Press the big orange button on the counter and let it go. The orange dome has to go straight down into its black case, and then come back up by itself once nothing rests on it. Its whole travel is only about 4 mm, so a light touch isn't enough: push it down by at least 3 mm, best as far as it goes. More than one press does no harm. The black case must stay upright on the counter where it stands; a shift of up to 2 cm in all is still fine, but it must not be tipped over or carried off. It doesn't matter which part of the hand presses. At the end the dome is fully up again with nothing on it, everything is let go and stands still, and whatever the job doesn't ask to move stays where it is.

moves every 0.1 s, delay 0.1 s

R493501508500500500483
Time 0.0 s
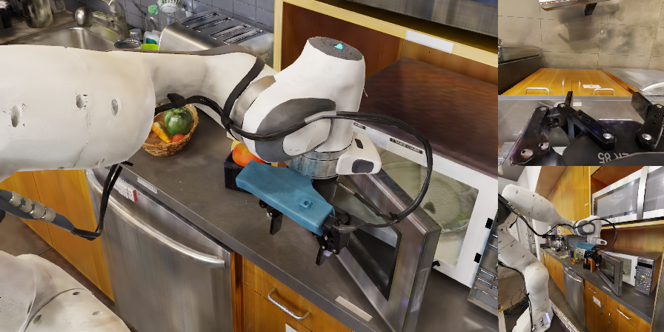C536 R523661409492600504425491565086e431575341

R486501516500500499483
R477501528500500499468
R471501537501500498477
R472500537502501498485
R472500538502501497478
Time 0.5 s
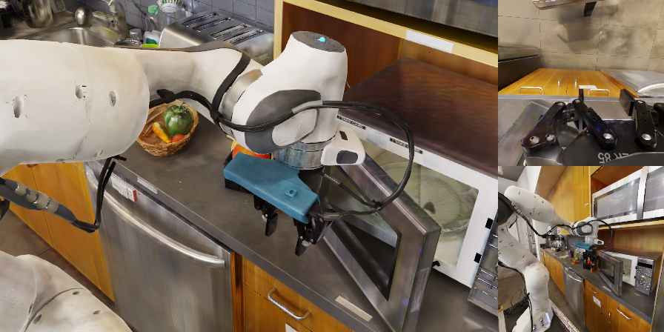C536 R516662418492600502423493564051e431574341

R471500538502501497483
R470500541503501497486
R476500532503501497495
R477500533503501497483
R477500535502501497483
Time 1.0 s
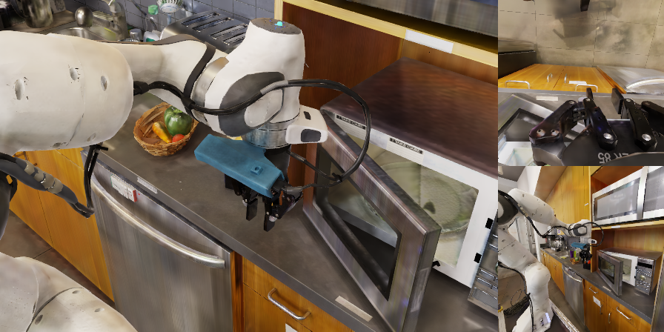C536 R508663430496600502423495563031e431574342

R474501541502501497486
R479501534502501498500
R480502537502501498483
R481503539502502498483
R480502545502502497483
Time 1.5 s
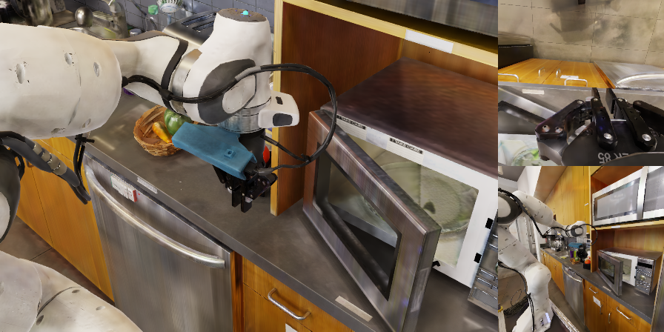C536 R500663442500600504422498563008e431573344

R483501538501501498492
R484500541501501498500
R486499544501501498500
R485499550501501498500
R487499542
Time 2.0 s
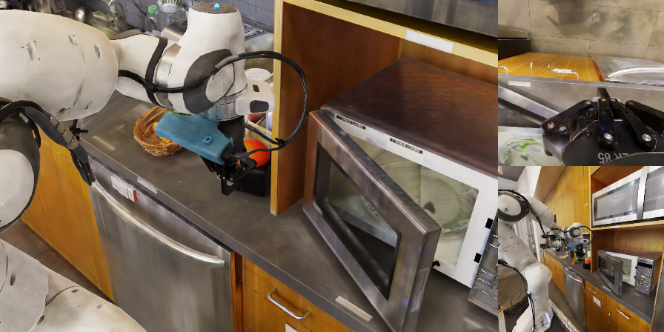C536 R493664455505600504422501563000e434572350

R488501545501501499500
R490501548501501498500
R489501553501501498500
R491501544
R494502545500500497500
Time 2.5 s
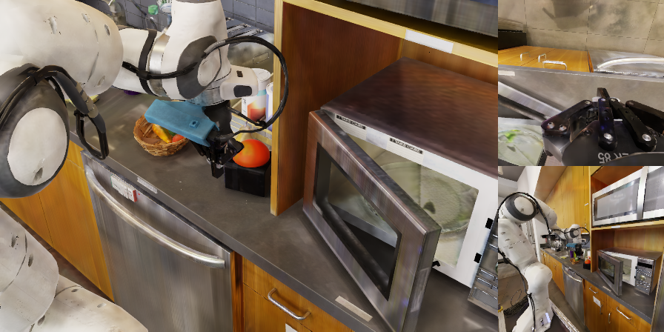C536 R488666469507600505422502562000e438570359

R498502547500500497500
R499502552500500496500
R500501544500501496500
R503503546500501496500
R506504548500500496500
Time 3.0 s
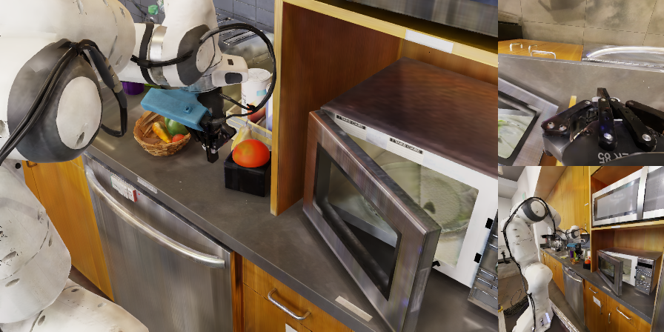C536 R486667483510599506422504562000e443570371

R508504553500500495500
R507503545500500496500
R510505547500501497500
R513505548500501497500
R517506553500500496500
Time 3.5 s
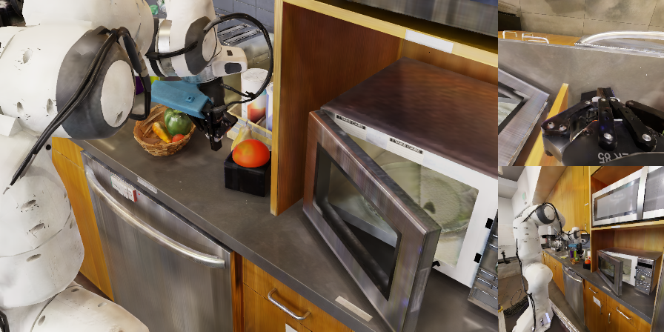C536 R488669497513599506422506562000e448572383

R514505544500500496500
R517506544500500497500
R520506545500501497500
R522505543500501497500
R526506543500501497500
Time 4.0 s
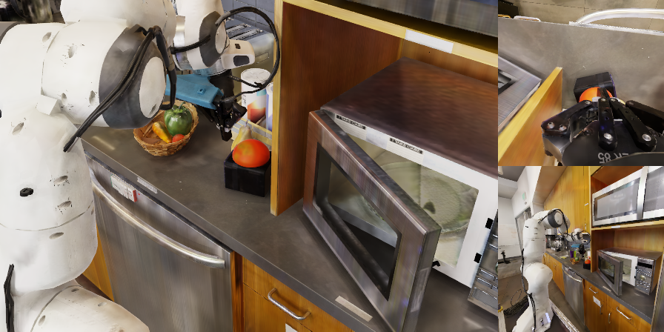C536 R494672511516599507421508561000e455576395

R526506539
R525505532
R524504527
R522502522
R519500518
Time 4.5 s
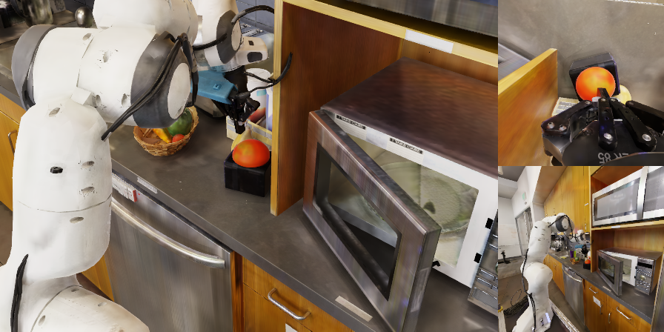C536 R501675522516598508422508562000e460582404

R516499514
R514499511498499498500
R513499510498499498500
R513499509498499498500
R513499508498499498500
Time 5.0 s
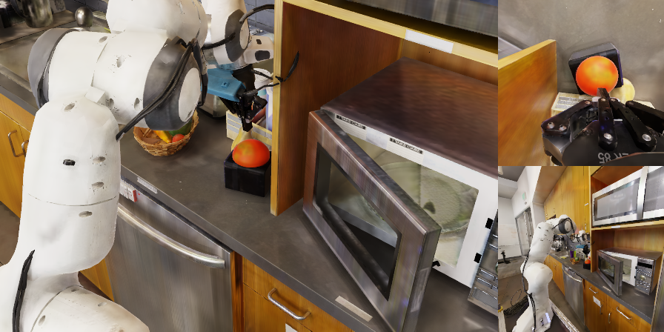C536 R504676526516598508422508563000e462584408

R513499507498499498500
R513498507498499498500
R510498505498498498500
R508497504498498498500
R507497502498498498500
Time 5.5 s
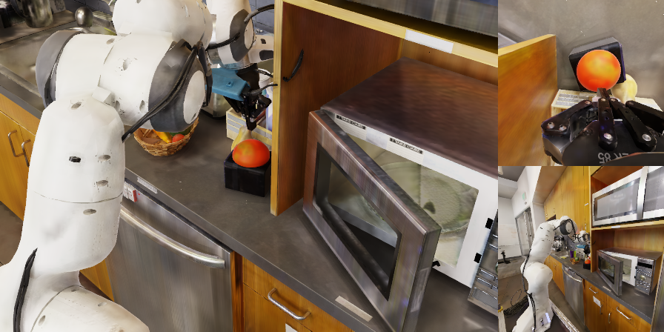C536 R506677528517598508423508563000e463586410

R506497501498499498500
R506497501498499498500
R506497501497499498500
R505497501
R503498502
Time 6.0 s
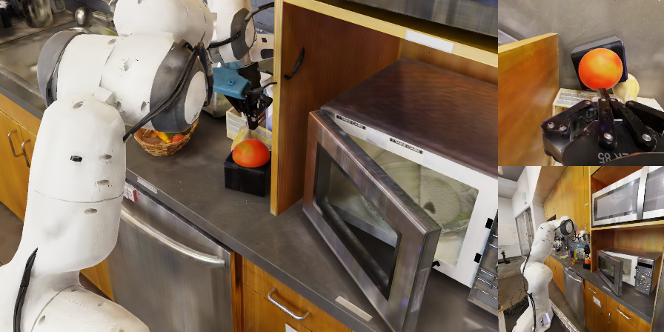C536 R508676527518598507422510562000e463586410

R501500502
hold
hold
hold
hold
